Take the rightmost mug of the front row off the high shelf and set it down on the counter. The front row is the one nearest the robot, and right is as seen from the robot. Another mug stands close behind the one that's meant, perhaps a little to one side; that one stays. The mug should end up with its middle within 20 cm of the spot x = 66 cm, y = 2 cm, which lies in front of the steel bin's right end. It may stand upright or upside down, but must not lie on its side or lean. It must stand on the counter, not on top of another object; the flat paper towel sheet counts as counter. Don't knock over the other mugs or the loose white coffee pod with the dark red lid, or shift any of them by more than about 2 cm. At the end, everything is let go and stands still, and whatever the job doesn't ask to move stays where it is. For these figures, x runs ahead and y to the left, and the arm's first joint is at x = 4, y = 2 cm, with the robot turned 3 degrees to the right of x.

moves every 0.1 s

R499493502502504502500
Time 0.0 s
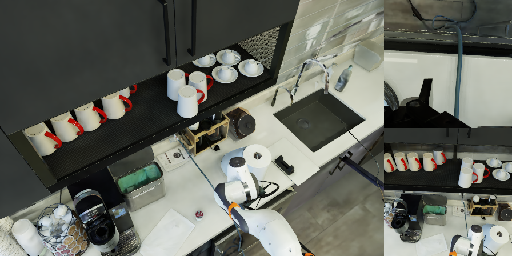C551 R560854408512599489419503442088e578754303

R499487503503508503500
R497471507506518507500
R496457511509526511500
R496440515511534516500
R496429517512540519500
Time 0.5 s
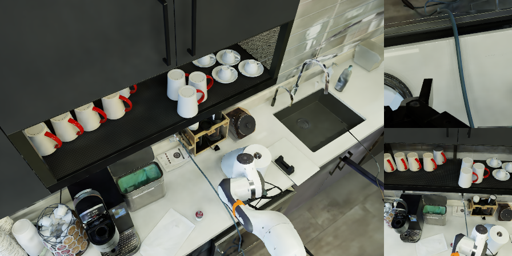C551 R559846411503600494408500460088e579754300

R496423518510543522500
R496421517507544524500
R496421518504544525500
R497422518501544526500
R497422520497543528500
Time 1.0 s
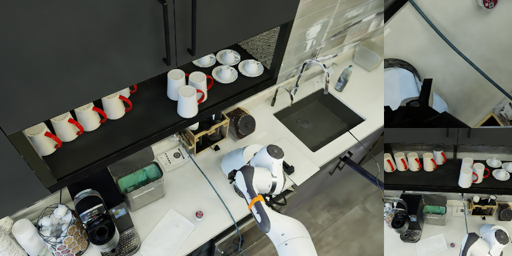C551 R557815420472595514406470518088e583755291

R498421522495542529500
R499420524493540530500
R500419526491539531500
R501419528488537533500
R501419532486535534500
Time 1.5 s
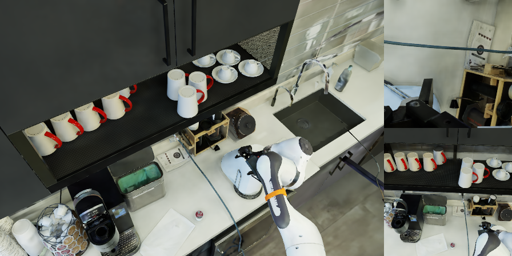C551 R556786429447579530447441561088e583755292

R503419536484533535500
R504418539482531535500
R505417541480528536500
R505416543479526536500
R505416545479523536500
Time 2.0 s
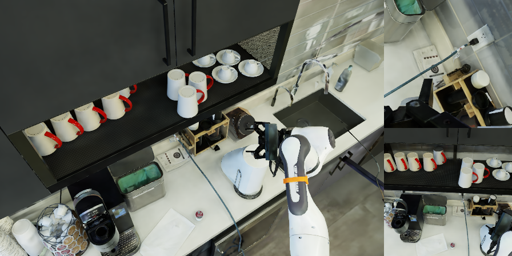C551 R558755441427555541505444583088e582755302

R504416546478521535500
R499418549478517534500
R494421552478515533500
R480430557479512530500
R468439561479510528500
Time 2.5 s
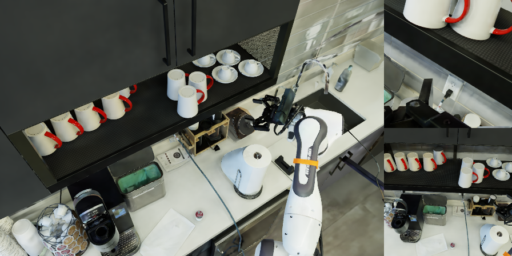C551 R556725457417528548543478587088e579757321

R454456560482506522500
R447468558486505517500
R450480551491504510500
R453486543495503505500
R464488532498502502500
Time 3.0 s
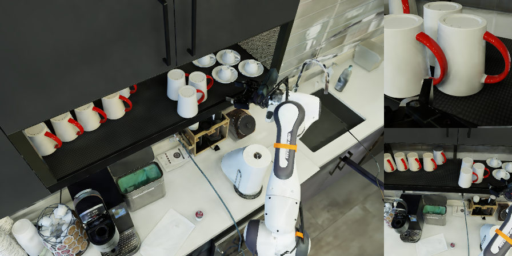C551 R538718474414520548548499588088e574763340

R473489523
R485489515
R493490509
R498490506500502502500
R501490504500502502500
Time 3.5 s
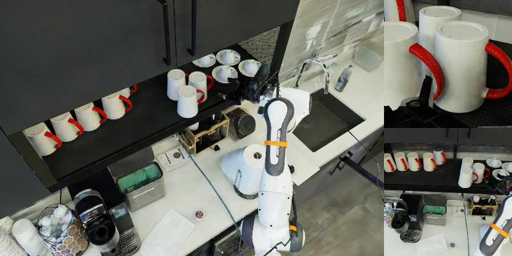C551 R532717478415521548549499587088e573767346

R502491504499502503500
R502492504
R501494503
R500496503
R499498502
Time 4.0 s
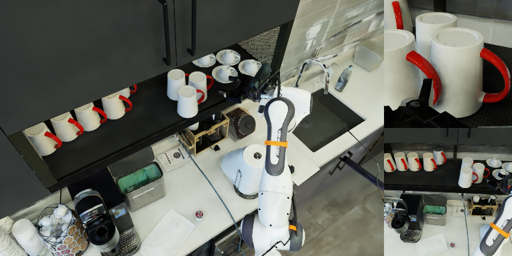C551 R533715479415519549550501587088e573768347

hold
hold
hold
hold
hold
R493499501501500501495
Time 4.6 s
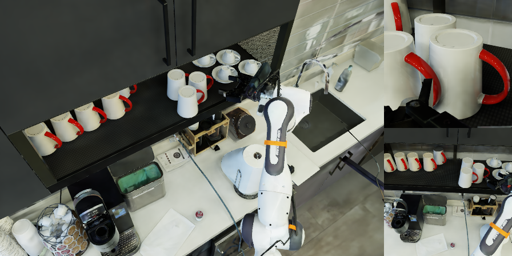C551 R532715480415519549550501586088e573768348

R485498502502500503495
R472497506503499505495
R462498509504499506500
R456502513504499506500
R454504516504500505500
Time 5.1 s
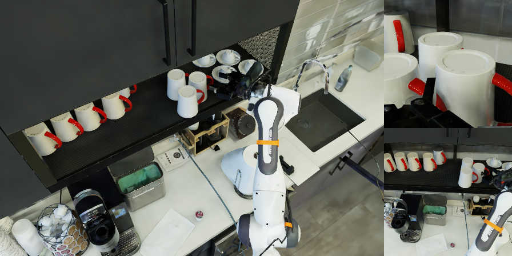C551 R522713483414512550550502586083e569769349

R458506516504500503500
R462506516504500502500
R469504515504500500500
R474503514504500499500
R479502512503500499500
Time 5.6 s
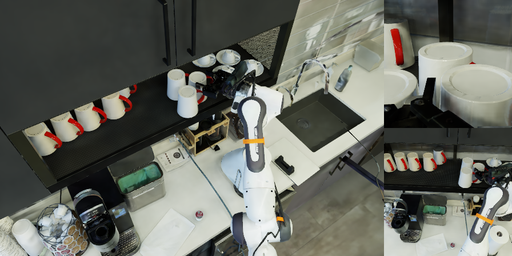C551 R509715488414507550550502587083e565773354

R483502509
R489501506
R494500503
R497499501501500499460
R499498500501500499460
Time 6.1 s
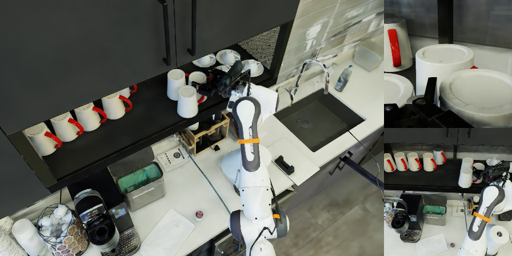C551 R506715490414507550550501586077e564777358

R499499500501500499460
R498500500501500499460
R498499499501500499460
R498499499501500500460
hold
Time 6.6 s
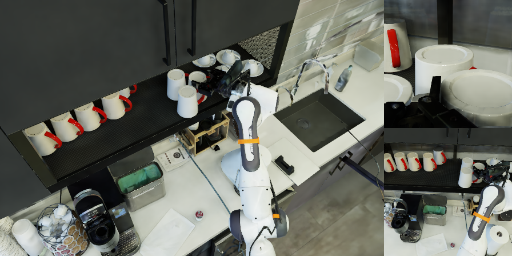C551 R506715491414507550550501586074e564778359

Re500501501
Re500501501
Re500501501
Re500501501
Re500501501
Re500501501
Re500501501
Re501501501
R502500500e501501501
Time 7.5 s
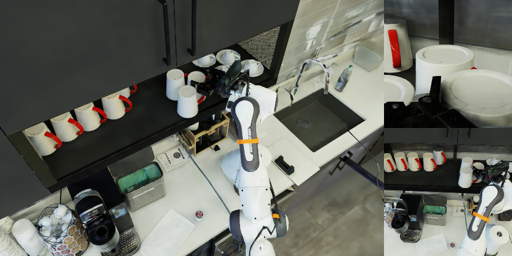C551 R505715491414507550550500586074e564778359

R502500500e501501501
R502500499e502501501
R502500499
R502500499e502501501
R501500498e502501501
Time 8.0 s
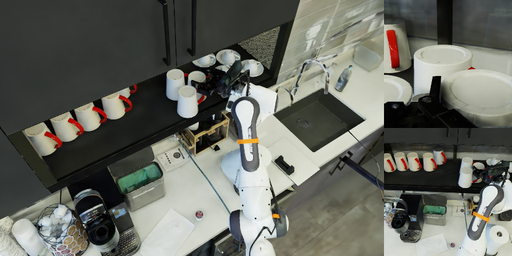C551 R506715491414507550551500586074e564777358

hold
Re501502503
Re501503504
Re501504504
Re501505505
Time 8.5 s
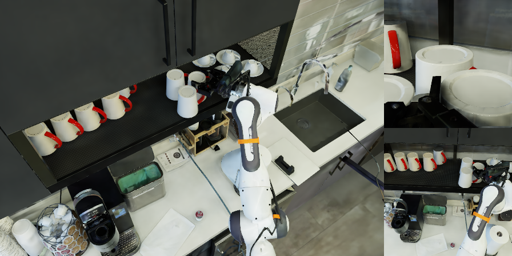C551 R505715490414506550550500586074e564777358

Re502505505
Re502505506
Re502505506
R505497503499503499490e502504505
R510495506499506499490e501504504
R521491511499509499490
R530488515499512500490
R544485508499511500490
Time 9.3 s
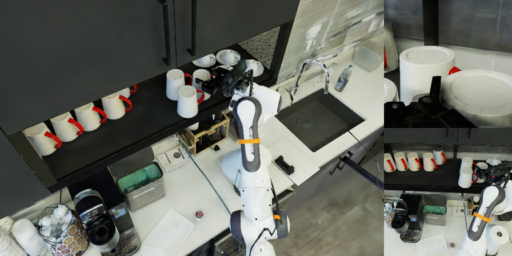C551 R512713493418507556557499582074e565775356

R555482499499510500490
R561482473498504501490
R563484449497499501490
R552490423498493500490
R540497406498489500490
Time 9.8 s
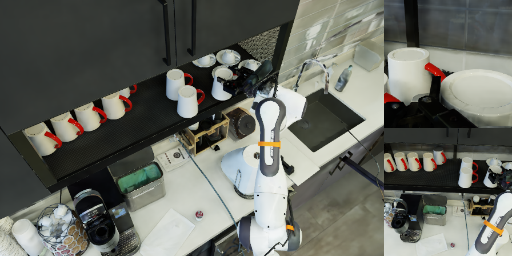C551 R534705483421506561561498579074e571766342

R522513397498487500490
R508528394498486501490
R489552403498487501490
R475573413497488501490
R462591429497490500490
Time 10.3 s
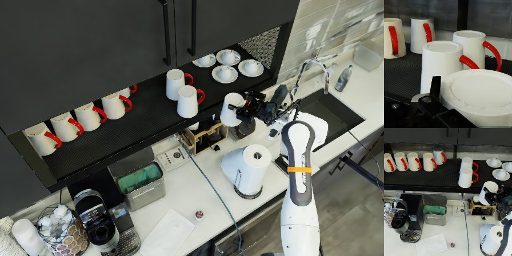C551 R538713450414506550550499586074e580755308

R456600443497493499490
R454598454499496499490
R456589460
R459579465501499501490
R462573470
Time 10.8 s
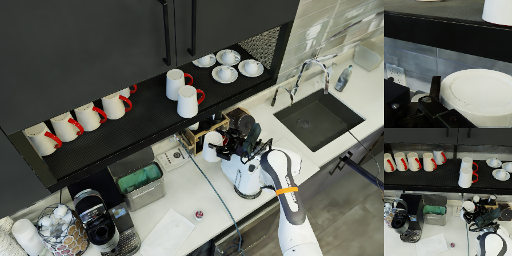C551 R520752435411510544544501590074e586756289

R464569474502500503490
R464568478502500503490
R463566481502501502490
R463565484
R462564486502501502490
